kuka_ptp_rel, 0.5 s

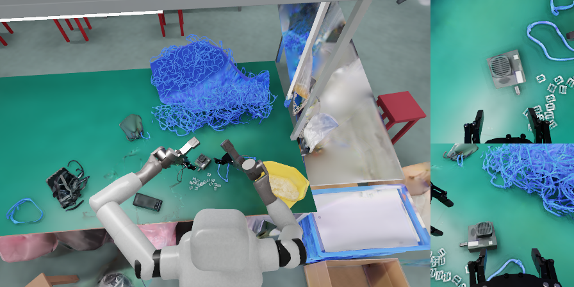R joints 22 23 -27 -100 14 52 20, 540 -55 144, 63 51 -58, 65 -76 4, 70. L joints -85 41 101 -87 -75 48 -11, 525 116 104, 29 -35 -89, -80 -60 -2, 70. Camera -81 15 1359, 50 -3 -87, -7 -100 0

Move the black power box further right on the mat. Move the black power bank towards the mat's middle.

R: PTP_REL {A1 8.35, A2 -3.71, A3 -6.78, A4 9.25, A5 -1.10, A6 1.37, A7 3.85}
L: PTP_REL {A1 -5.33, A2 11.89, A3 9.18, A4 -6.07, A5 18.46, A6 -13.20, A7 -19.94}
L: GRIP(70.0)
